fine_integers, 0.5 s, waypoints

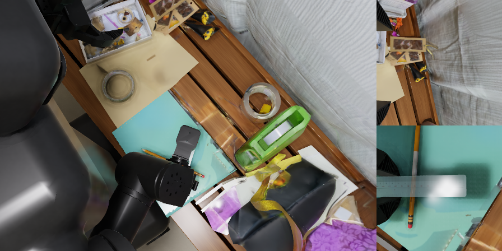R 174 -143 16, 6 4 -100, 62 -79 0, 30. L 261 242 238, 80 -10 -59, -14 -99 -3, 94. Camera 156 -214 1119, 11 16 -98, 83 -55 0
17439,-14264,1609,-29462,-10178,-1064,3000,26117,24201,23817,27602,-2228,14040,9440

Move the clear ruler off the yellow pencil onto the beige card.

17267,-14219,4446,-29454,-10175,-1045,1926,26117,24201,23817,27602,-2228,14040,9440
